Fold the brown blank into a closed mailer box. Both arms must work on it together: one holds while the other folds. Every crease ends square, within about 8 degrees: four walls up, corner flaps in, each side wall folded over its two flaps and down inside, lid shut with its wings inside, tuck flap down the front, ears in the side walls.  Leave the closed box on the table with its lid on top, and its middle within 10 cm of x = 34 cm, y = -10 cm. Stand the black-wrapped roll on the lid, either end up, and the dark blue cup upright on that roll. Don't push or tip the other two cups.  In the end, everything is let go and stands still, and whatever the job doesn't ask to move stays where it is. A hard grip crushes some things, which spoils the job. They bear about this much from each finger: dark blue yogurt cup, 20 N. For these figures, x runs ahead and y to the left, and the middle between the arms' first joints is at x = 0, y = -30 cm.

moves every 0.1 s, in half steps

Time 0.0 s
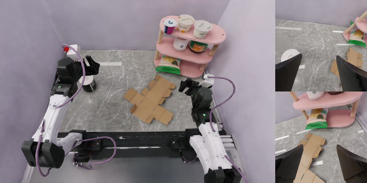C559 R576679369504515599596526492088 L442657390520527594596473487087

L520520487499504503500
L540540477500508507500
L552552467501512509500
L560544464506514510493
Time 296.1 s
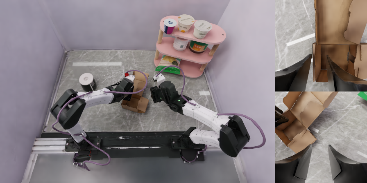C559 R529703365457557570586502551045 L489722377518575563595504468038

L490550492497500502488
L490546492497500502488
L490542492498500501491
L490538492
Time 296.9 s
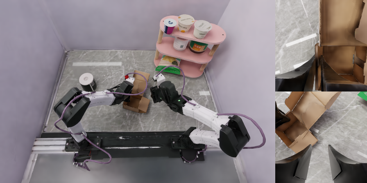C559 R529703365457557570586502551045 L489727377518575564595503468012

L486528490495500503500
L486526490495500503500
L486526490495500503500
L486526490495500503488
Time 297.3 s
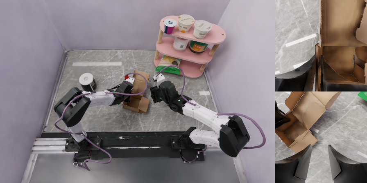C559 R529703365457557570586502551045 L489728377518575564595503469009

L488524489495500503488
L492516491495502503493
L492516491495502503494
L491516489496502505494
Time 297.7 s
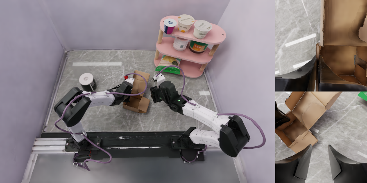C559 R529703365457557570586502551045 L489728377519575564595503469006

L491516489496500505494
L492516491496500505494
L491516489493500504494
L491516489494500506494
L491516489494500506494
L491516489494500506494
L491516489494500506494
L491516489494500506494
L492514491495500503494
L492516491494500506494
L492516491494500506494
L492516491494500506494
L492514491496500505494
L492514491494500506494
L492516491494500506494
L491516489494502506494
L492514491496500505494
L492514491494500506494
L492516491493500504494
L494510494494500506494
L498506497494500506494
L495502503494496506494
L492500510493490504494
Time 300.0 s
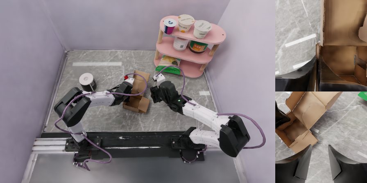C559 R529703365456557570586502551045 L489728377519575564595503469006

L484500515495482503494
L478500521495476503494
L474500522496474505494
L472500523497476507494
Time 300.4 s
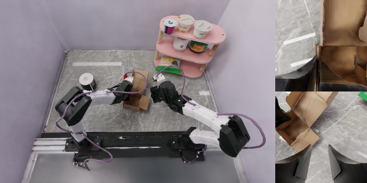C559 R529703365456557570586502551045 L489728379516575564597501474006

L469500522498476508494
L466502522498474508494
L465502523498472508494
L464502521499474510494
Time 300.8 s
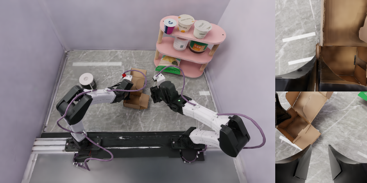C559 R529703365456557570586502551045 L487728381512576564598500481006

L468502516499480510494
L500500500500500500494
L500500500
hold
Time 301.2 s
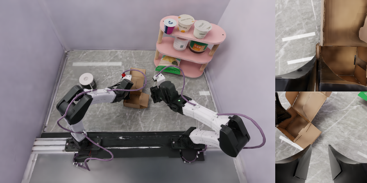C559 R529703365456557570586502551045 L487728381512576564598499483006

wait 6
L502500499499500510494
L504498500500500519494
L504498500500500519494
L498498501502498518494
L496498500500498512494
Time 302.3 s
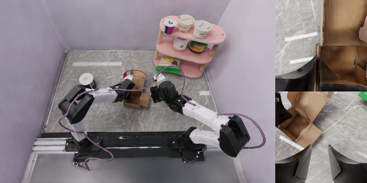C559 R529703365456557570586502551045 L488728382509576565598503483006

L496498500499500510494
L496498500499500510514
L496498500499500510511
L494498499501500509510
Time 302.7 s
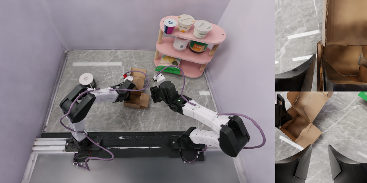C559 R529703365456557570586502551045 L486732380504579562598508483017

L504480507
L515464516510500494500
L519462519511500491500
L518466517511500491509
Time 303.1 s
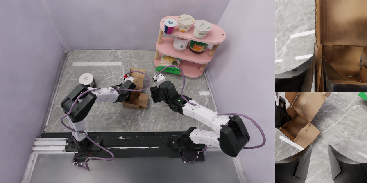C559 R529703365456557570586502551045 L485732380502579562598511483018

L512474511509500492509
L509480506506500494506
L508488505504500495500
L505496504
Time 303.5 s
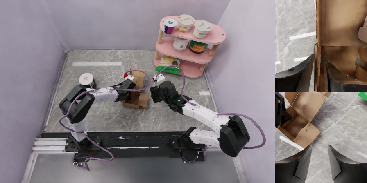C559 R529703365456557570586502551045 L486729381504577564598509483025

L504500502
L504500502
hold
L500496500
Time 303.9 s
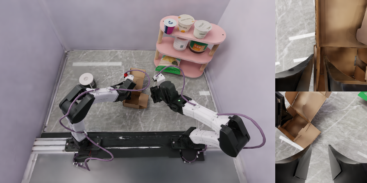C559 R529703365456557570586502551045 L487728382505576565598508483025

L502488499
L502468499498500497500
L500450500
L498438497
L495438492495500496500
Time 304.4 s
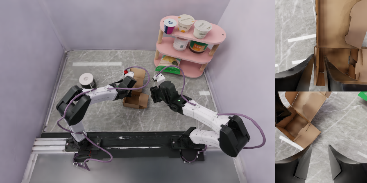C559 R529703365456557570586502552045 L488720383507574567598506483025

L490446488492500498500
L488456484488500500500
L488476484488500503500
L488494484488500503500
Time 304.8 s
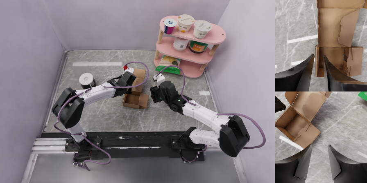C559 R529703365456557570586502552045 L489711384508573568598505483025

L488510484488500503500
L488514484489500502500
L491512487491500501500
L492510488491500501500
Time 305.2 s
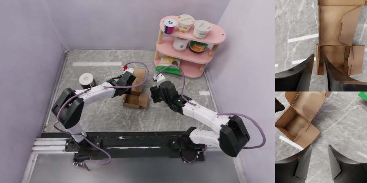C559 R529703365456557570586502552045 L488712383508574566598505483025

L492510491491500501500
L495506492493500500500
L498504497
hold
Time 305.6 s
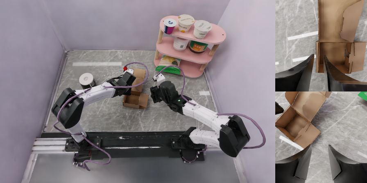C559 R529703365456557570586502552045 L488713381508577563598505482025

L499498503
L500496504
L500496504
L500496504
L500496504
L502498503
hold
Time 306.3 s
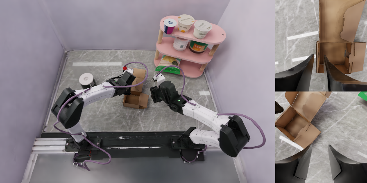C559 R529703365456557570586502552045 L488713381508577563598505482025

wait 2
L499498498501510487500
L496496498501518476500
L495496496499528465492
L495500492499534461492
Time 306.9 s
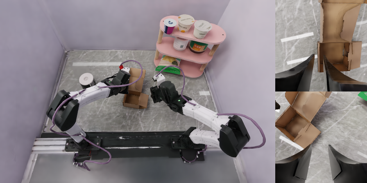C559 R529703365456557570586502552045 L485710382519576563598494479021

L505506490499540458490
L512510485498544456500
L515506483500546455493
L517500482501548454500
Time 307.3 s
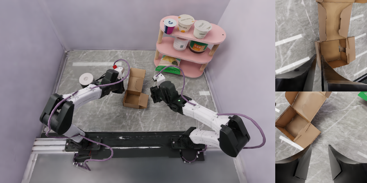C559 R529703365456557570586502552045 L483710382541571557591474467012

R494504502494514494500 L521502482495548456500
R487506501489528490500 L526504478489548457500
R483508504484542486500 L528510477483548459500
R490510506482554483500 L528524473475550461500
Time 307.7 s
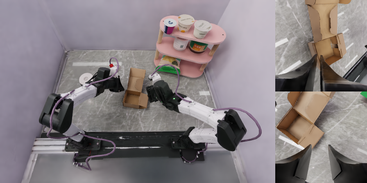C559 R523702365463561570589501546045 L484709381563563546578455456010

R504514507480562480505 L527528471471550462500
R512516504480566477505 L527518476472548461500
R516518499480566477506 L526510474474548460495
R519520497481568474500 L523510469472548461495
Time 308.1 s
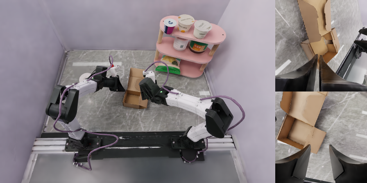C559 R517703367484569570597498523051 L486711381579556527561438451005

R515524498486562466500 L521514465469546463492
R511526498487556458500 L517514463467544464500
R506528498491548449500 L512512464474536471500
R511526498493542445500 L508510464482526479500
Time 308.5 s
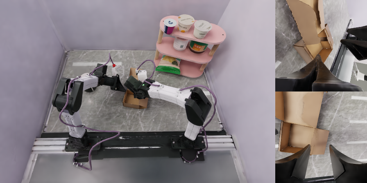C559 R510706369509575566599486503051 L488712380588547509545425451000

R524516497498532452500 L506506465489518486500
R533510496499528453500 L506512472491514489500
R536502493500524455500 L507522477492510491500
R528496499501522457500 L507528477493510493500
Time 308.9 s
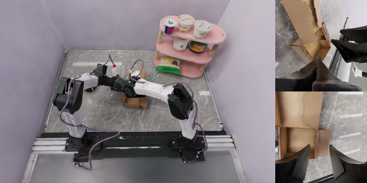C559 R506709371527574562596472492051 L488712378589545506542424451000

R527500497500518460500 L505532478491508494500
R537498491501514464500 L505530478491508494500
R542492492501510471500 L505532475491508494500
R542486492501506476500 L505536475491508494500
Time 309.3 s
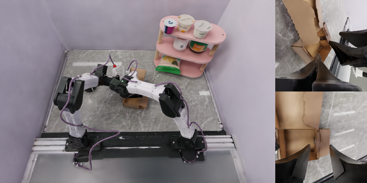C559 R505711371536572559592464488051 L488713379589544506541424450000

R537486495503504479500 L504538473491508494500
R534488497504504481500 L503540472490508495500
R532490498503502482500 L504542469490508495500
R527492497502502485500 L504538469490508495500
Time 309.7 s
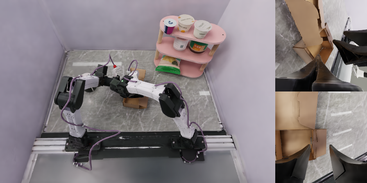C559 R507710370540570560591460486051 L488714380589544507541424449000

R521496499501500487500 L504534469490508495500
R513498499500500493500 L502530470490508495500
R506500498 L502528470490508495500
L501528468488508496500
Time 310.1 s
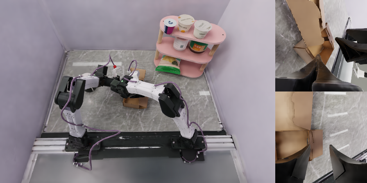C559 R509709370543567560589456486051 L488715380590544507541424449000

L503528467487508494500
L501526471490508495500
L501516480493506497500
L502502492
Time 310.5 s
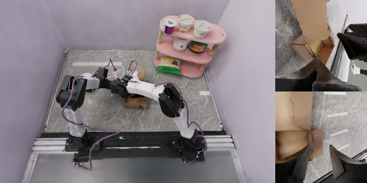C559 R509709370543567560589456486051 L488718376591542502538421452000

hold
hold
hold
R502518499 L500504500
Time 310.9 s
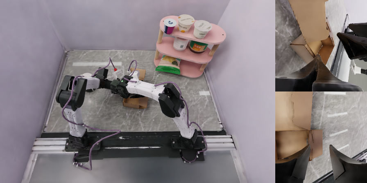C559 R509710370543567560589456486051 L488718376591542502538421452000

R503532498 L500506500
R502530499 L500508500
R498530501 L500506500
R495526503 L500506500
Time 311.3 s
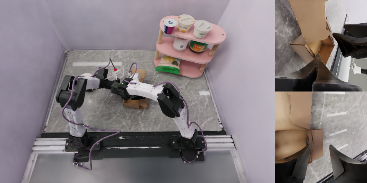C559 R511714369544567560588455486051 L488718376591542502537421452000

R497528502 L500506500
R497524502 L500506500
R495520503 L500506500
R497520502 L500506500
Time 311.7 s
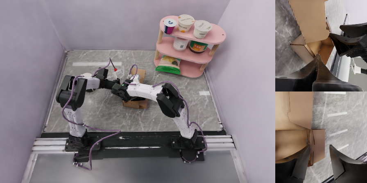C559 R511717369543567560589456486051 L488718376591542501537421451000

R498524501 L500506500
R498524501500502500500 L500506500
R497518502 L498506501
R495514503 L498506501
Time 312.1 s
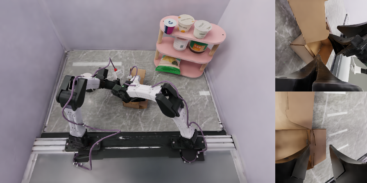C559 R511720369544567560588455486051 L488718376591541501537421451000

R495508503 L498506501
R495504503 L498506501
R495504503 L498504501
R495504503 L498504501
R495502503 L498504501
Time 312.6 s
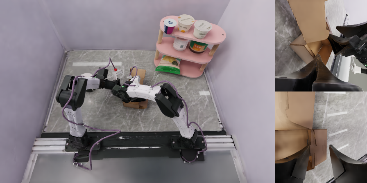C559 R511721369544567560588455486051 L488718376591541501537421451000

R497502502 L498504501
L498504501
L498504501
L500504500
L500504500
L498504501
L500504500
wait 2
R503498501 L499504498
R506500498 L499506498
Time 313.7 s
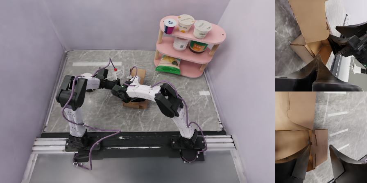C559 R511721369544567560588456485051 L488718376591541501537421451000

R511500498 L499506498
R512500497 L499506498
R514498496 L499506498
R514498496 L499506498
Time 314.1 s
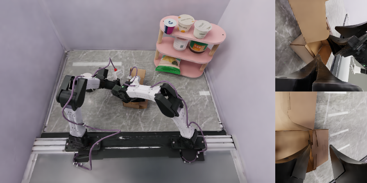C559 R511721369543567560589456485051 L488718376591541501537421452000

R517490496499500503500 L499504498
R521484496499500506500 L499504498
R525478494500500507500 L499504498
R523466495500498512500 L499504498
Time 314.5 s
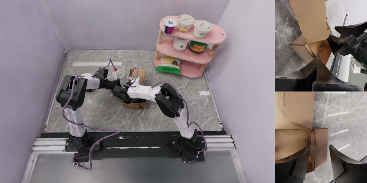C559 R512722369543567560589457485051 L488718376591541501537421452000

R521462496501500513500 L499504498
R524466497501500513500 L499504498
R524472497499500513500 L499504498
R525480494498498511500 L499504498
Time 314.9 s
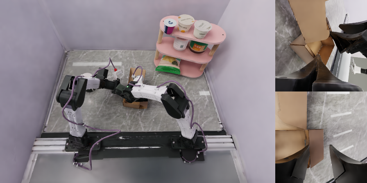C559 R514718369539568562591462484051 L488718376591541501537421451000

R522482493496498509500 L499504498
R520482494498498511500 L499504498
R520482494498498511500 L499504498
R520486494498498508500 L499504498
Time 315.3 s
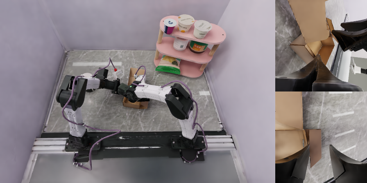C559 R516716368537569562592465484051 L488718376591541501537421451000

R518486495497500507500 L499504498
R511490495497500507500 L499504498
R511494495 L499504498
R511494495 L499504498
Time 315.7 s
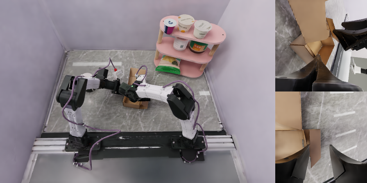C559 R517716368536570562593467484051 L488718376591541501537421451000

R511492495 L499504498
R510490496 L499504498
R503492498 L499504498
L499504498
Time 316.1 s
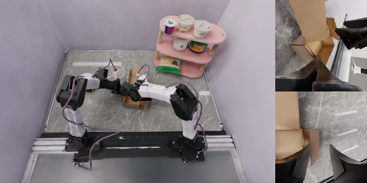C559 R518714368534571562594469484051 L488718376591541501537421451000

R501504497 L499504498
R502506499 L499504498
R502504499 L499504498
L499504498
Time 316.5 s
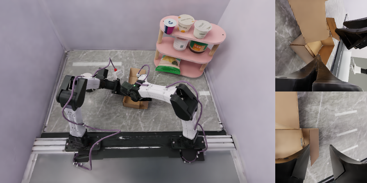C559 R518715368534571561594468485051 L488718376591541501537421451000

L499504498
L499504498
L499504498
R498514501499500491490 L499504498
R497524502498500482490 L499504498
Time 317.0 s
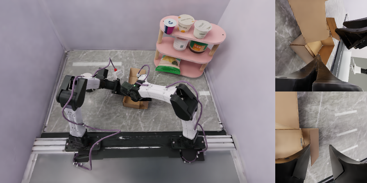C559 R518715367535571561593468485046 L488718376591541501537421451000

R496534500495498474479 L499504498
R495538503497500469485 L499504498
R495526503499500469474 L499504498
R495512503503498475483 L499504498
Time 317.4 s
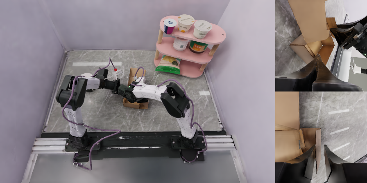C559 R518722368543570557589456487019 L488718376591541501537421451000

R497500502504498481485 L499504498
R499492503505498485500 L499504498
R498490504505500490488 L499504498
R498492504506500491492 L499504498
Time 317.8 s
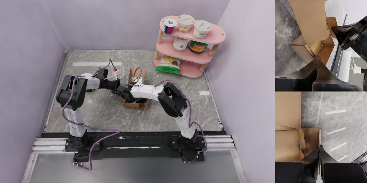C559 R518722368545569557587453487003 L488718376591541501537421451000

R497494502506498491500 L499504498
R498496501506498491500 L499504498
R499496503505498492500 L499504498
R499494503506498494500 L499504498
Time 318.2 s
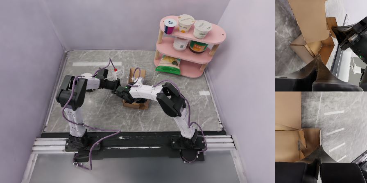C559 R517723368547567558586451487001 L488718376591541501537421451000

R498494501 L499504498
R498496501 L499504498
R498496501 L499504498
R500496500499500503500 L499504498
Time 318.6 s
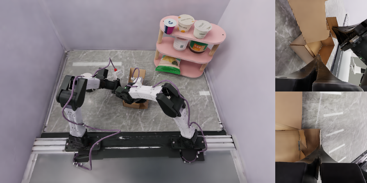C559 R517722368548565559586450486001 L488718376591541501537421451000

R497486502500500512500 L499504498
R494476502502500518500 L499504498
R488468503503500527500 L499504498
R482458505505500535500 L499504498
R475456506504500540500 L499504498
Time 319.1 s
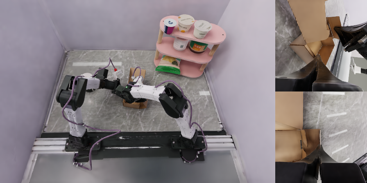C559 R515718368543567561589457485001 L488718376591541501537421451000

R473462506505500542500 L499504498
R472470504503500541500 L499504498
R469476503503500541500 L499504498
R470482505501498539500 L499504498
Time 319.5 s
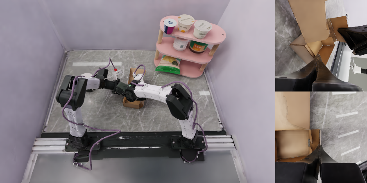C559 R512714369532570564594471483001 L488718376591541501536421451000

R470486505500498538500 L499504498
R472490504499498536500 L499504498
R472492504499498532500 L499504498
R478494502498498527500 L499504498
